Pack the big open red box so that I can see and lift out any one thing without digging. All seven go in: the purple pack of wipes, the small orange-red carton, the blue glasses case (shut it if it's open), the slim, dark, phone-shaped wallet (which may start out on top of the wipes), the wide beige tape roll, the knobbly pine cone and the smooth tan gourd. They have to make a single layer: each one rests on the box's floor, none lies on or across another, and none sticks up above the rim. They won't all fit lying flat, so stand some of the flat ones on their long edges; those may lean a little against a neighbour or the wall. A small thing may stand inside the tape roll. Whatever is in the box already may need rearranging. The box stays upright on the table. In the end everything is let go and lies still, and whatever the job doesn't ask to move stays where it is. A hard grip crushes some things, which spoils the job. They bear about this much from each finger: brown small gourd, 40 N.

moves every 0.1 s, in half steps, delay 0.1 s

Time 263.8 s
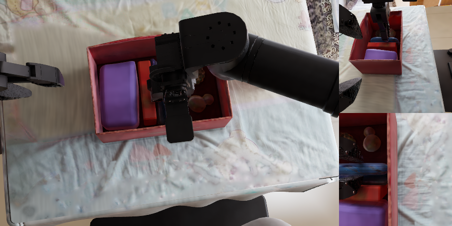C578 R502740309499600501401499487031e576652279 L448694301549587507414550489075e394637229

R504502500
R502490500
R502480500
R500442502
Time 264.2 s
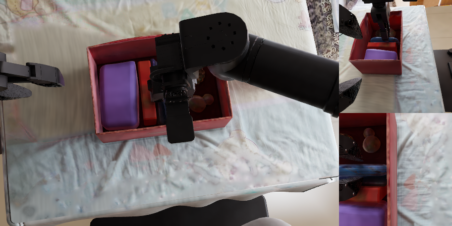C578 R502739308499600500401499487031e578651280 L448694301549587507414550489075e394637229

R500408504
R531398513502520502500
R566404519502538502500
R606442521502556500500
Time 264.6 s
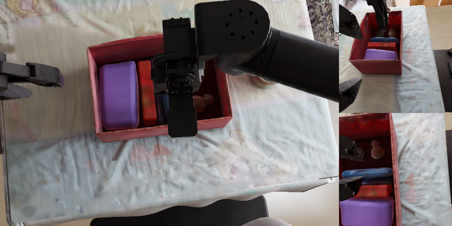C578 R509720310500600501400500502031e588648279 L448694301549587507414550489075e394637229

R621474519502566502500
R635494514500570500500
R635496518500570500500
R633502518500568500500e588482449
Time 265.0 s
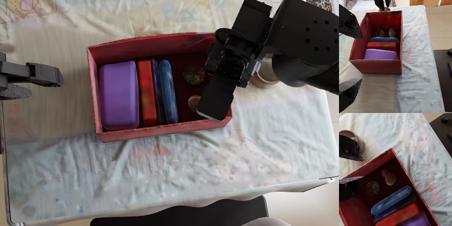C578 R536717315500600501414499551031e609647271 L448694301549587507414550489075e394637229

R633506518500570500500e578480450
R619530515500562500505
R605554513500556500505
R564558503498534500500
